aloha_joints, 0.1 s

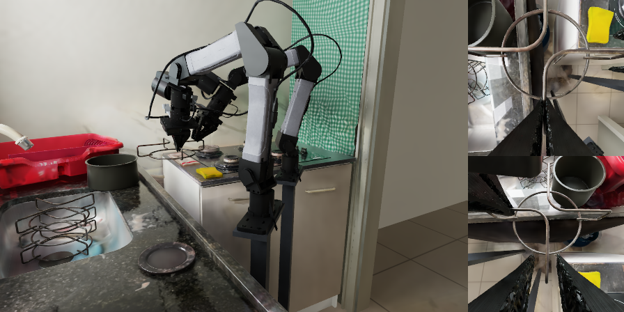R joints 24 75 56 -36 -14 -18, 293 -26 161, 41 44 -79, 72 -69 -1, 34. L joints -17 85 68 -55 10 25, 302 83 146, 24 -24 -94, -69 -72 1, 5. Camera -186 922 348, 33 -91 -23, -94 -34 0
[-0.288, 1.485, 1.194, -0.966, 0.166, 0.443, 0.06, 0.419, 1.301, 0.969, -0.624, -0.243, -0.314, 0.36]

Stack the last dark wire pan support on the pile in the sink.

[-0.244, 1.491, 1.216, -0.971, 0.198, 0.489, 0.00, 0.359, 1.191, 0.941, -0.727, -0.269, -0.360, 0.36]
